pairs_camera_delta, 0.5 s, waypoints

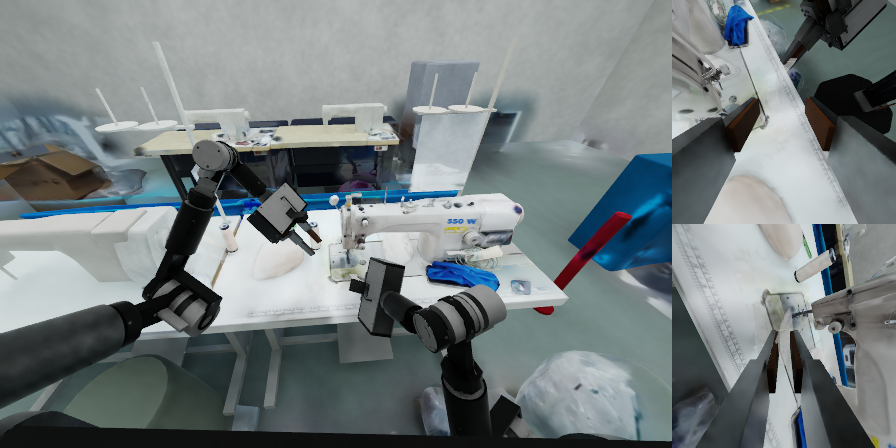R 66 149 603, -22 1 97, 22 -97 6, 9. L -59 55 600, 65 71 28, -32 58 -75, 42. Base. Head 0 37. Camera 604, -2 -79 -61

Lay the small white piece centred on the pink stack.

R: position x=-33 y=-47 z=-11 rotation rx=-23.7 ry=-5.9 rz=+6.8 grip=-9 | L: position x=+1 y=+0 z=-1 grip=-1 | base forward=+0 left=+0 turn_left=+0.0
